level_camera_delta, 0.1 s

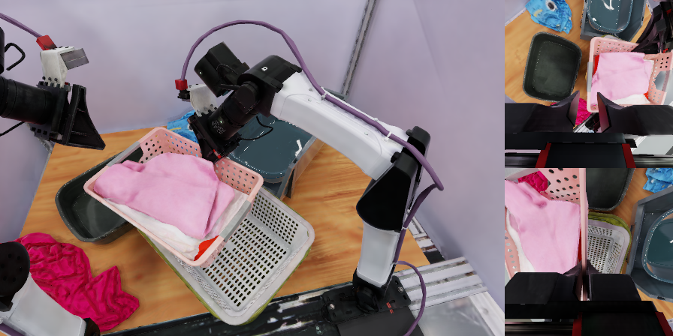R -100 447 395, -62 78 11, 52 30 80, 5. L -304 360 377, 47 73 49, 85 -22 -48, 38. Camera 717, 0 76 65, 100 0 0

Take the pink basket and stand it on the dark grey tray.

R500500500500500500495 L505528497492505502501
